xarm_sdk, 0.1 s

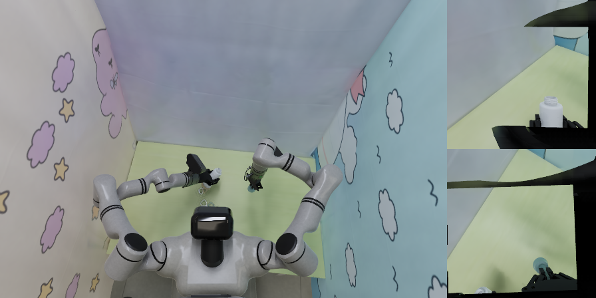R 310 -169 223, 1 0 -100, -87 -50 -1, 7. L 396 1 121, 36 -61 -70, -84 -54 4, 42. Camera -95 -13 1316, 47 -2 -88, -1 -100 2
right.set_servo_cartesian([310.1, -169.1, 223.0, -179.5, 0.0, -60.1])
right.set_gripper_position(91)
left.set_servo_cartesian([396.3, 0.7, 121.4, 176.8, -45.4, -54.9])
left.set_gripper_position(572)

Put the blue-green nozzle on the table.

right.set_servo_cartesian([306.8, -169.1, 190.0, -179.7, 0.3, -59.8])
right.set_gripper_position(0)
left.set_servo_cartesian([397.7, 29.6, 112.7, 178.2, -36.6, -55.3])
left.set_gripper_position(0)
